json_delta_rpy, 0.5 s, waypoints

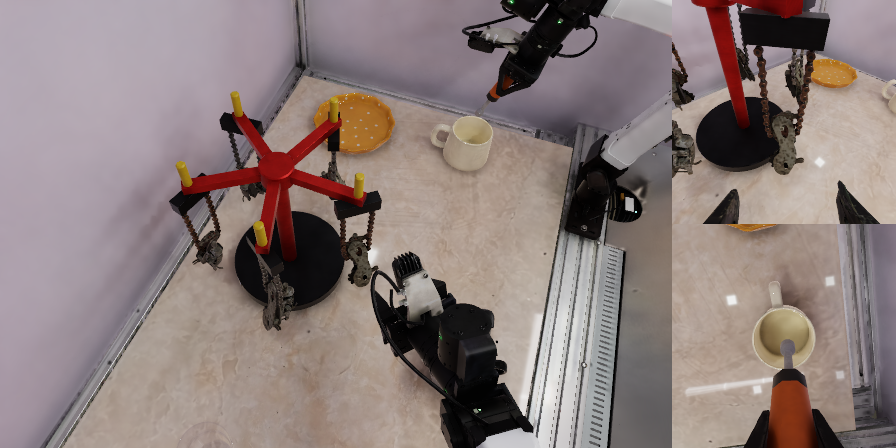R 252 -424 220, 28 -2 -96, -9 -100 -1, 24. L 295 75 213, 71 -63 -32, -65 -76 6, 60. Camera 242 413 885, 23 -50 -83, -91 -41 0

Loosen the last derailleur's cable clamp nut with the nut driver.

{"right": {"position": {"x": 4.4, "y": 2.4, "z": -63.6}, "rotation": {"roll": 0.4, "pitch": 3.5, "yaw": 0.4}, "grip": 0.00}, "left": {"rotation": {"roll": 0.0, "pitch": -0.2, "yaw": 0.0}, "grip": 0.63}}
